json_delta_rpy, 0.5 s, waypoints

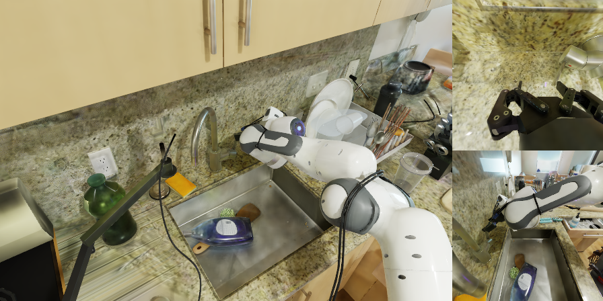R 732 580 120, 46 68 -58, -83 56 1, 89. Camera -180 285 867, 69 28 -67, 38 -93 0

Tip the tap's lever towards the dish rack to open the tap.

{"arm": {"position": {"x": -31.4, "y": -30.0, "z": 52.5}, "rotation": {"roll": -0.2, "pitch": -0.1, "yaw": 0.0}}}
